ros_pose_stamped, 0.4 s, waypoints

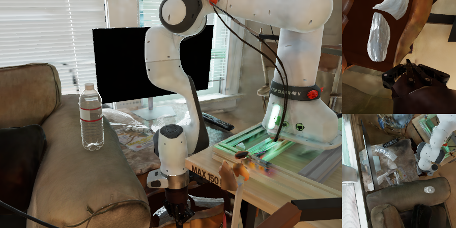R 186 266 102, -9 -3 -100, -100 -2 9, 0. Camera -329 780 781, 68 -63 -36, -68 -73 0
pose: {position: {x: 0.1859, y: 0.2659, z: 0.1021}, orientation: {x: 0.715, y: -0.698, z: -0.022, w: 0.039}}
gripper: {position: 0.0000}

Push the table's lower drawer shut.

pose: {position: {x: 0.2311, y: 0.2583, z: 0.0911}, orientation: {x: 0.487, y: -0.873, z: 0.034, w: 0.009}}
